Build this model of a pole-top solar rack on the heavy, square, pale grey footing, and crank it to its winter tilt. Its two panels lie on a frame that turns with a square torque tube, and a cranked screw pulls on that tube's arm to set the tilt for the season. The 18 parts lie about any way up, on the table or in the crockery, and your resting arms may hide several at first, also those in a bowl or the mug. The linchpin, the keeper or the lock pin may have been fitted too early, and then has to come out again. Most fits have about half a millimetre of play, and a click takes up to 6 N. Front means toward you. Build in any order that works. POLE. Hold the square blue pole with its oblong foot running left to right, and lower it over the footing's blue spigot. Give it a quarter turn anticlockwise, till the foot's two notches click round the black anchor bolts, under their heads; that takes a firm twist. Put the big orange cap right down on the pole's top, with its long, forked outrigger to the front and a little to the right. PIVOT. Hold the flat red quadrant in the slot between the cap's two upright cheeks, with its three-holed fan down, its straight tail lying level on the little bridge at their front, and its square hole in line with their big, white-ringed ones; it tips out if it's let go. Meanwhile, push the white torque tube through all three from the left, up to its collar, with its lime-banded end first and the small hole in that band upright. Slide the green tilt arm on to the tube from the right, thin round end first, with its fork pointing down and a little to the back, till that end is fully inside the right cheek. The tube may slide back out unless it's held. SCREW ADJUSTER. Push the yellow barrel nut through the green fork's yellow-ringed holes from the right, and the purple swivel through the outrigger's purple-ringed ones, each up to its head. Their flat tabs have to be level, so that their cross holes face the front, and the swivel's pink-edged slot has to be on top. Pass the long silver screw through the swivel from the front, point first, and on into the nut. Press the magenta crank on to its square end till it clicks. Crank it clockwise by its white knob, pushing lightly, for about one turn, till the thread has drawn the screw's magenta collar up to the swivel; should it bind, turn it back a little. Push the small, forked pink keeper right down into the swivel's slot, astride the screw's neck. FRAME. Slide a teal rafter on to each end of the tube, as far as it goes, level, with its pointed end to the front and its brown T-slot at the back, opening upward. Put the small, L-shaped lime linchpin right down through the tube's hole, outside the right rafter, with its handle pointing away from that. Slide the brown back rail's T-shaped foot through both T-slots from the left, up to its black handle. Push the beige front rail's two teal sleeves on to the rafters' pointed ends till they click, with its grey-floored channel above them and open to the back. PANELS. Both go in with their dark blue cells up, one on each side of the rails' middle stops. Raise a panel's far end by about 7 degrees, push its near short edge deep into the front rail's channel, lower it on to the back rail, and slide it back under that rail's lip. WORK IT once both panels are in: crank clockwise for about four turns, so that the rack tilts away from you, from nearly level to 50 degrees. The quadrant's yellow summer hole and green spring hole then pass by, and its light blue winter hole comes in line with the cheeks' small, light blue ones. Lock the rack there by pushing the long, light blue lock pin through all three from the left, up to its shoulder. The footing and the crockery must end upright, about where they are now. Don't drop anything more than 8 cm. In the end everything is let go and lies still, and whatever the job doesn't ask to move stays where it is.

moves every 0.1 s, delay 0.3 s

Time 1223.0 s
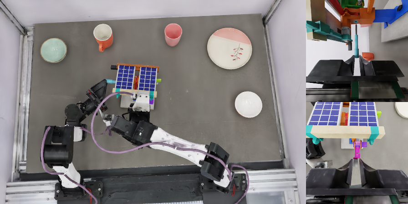C575 R486820324504564576600500495020 L449825357575499566499600502015

R500501500500500499495
R500501500500500499495
R500501501500500499495
R501501501500501499495
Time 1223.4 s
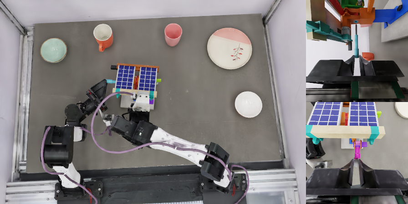C575 R486820324504564576600500495015 L449825357575499566499600502015

R500501501500501500508
R500500500
hold
hold
